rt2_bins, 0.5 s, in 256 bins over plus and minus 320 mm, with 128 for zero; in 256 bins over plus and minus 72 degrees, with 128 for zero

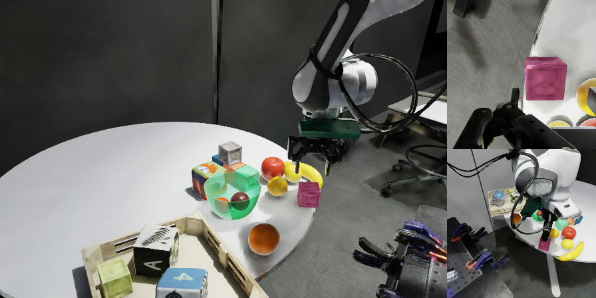R 463 -229 101, 0 0 -100, 88 47 0, 76. Camera 211 578 566, 50 -75 -44, -83 -56 0

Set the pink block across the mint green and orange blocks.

0 126 129 114 128 128 128 35
